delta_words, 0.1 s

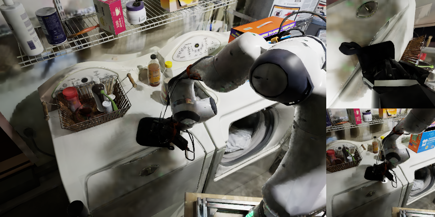R -62 837 617, -72 68 14, -67 -73 12, 0. Camera 850, -1 73 68, 100 1 0

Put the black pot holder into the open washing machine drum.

R right 3 up 9 away 16 tipnear 1
